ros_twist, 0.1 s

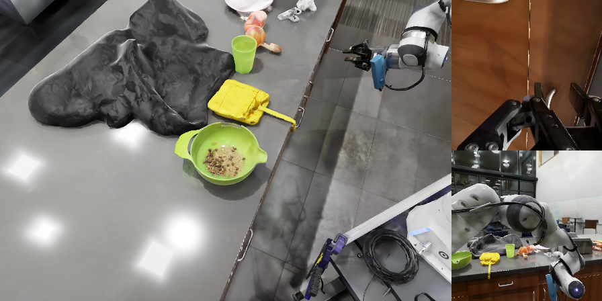R 682 -262 -67, 83 33 -46, 36 30 88, 32. Camera 55 621 763, 46 -23 -86, -46 -89 -1

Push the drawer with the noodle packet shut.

twist: {linear: {x: 0.000, y: 0.000, z: 0.000}, angular: {x: 0.00, y: 0.00, z: 0.00}}
gripper: {position: 0.032}
